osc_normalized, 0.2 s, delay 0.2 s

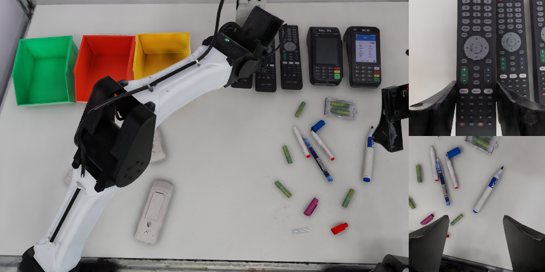R 258 -314 176, 54 15 -83, 26 -96 0, 73. L 505 -56 59, 76 -7 -65, -8 -100 1, 50. Camera 1 3 703, 42 4 -91, 2 -100 -4

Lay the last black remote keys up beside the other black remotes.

[0.000, 0.000, 0.000, 0.000, 0.000, 0.000, -0.72, 0.005, 0.001, 0.000, 0.000, -0.005, 0.003, 0.17]
